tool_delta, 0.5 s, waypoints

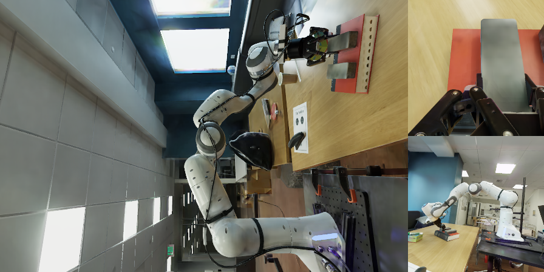R 718 427 -511, -61 72 33, 46 -1 89, 50. Camera 499, 97 -5 -25, 5 100 0

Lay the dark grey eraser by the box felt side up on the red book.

R494500506501503501460
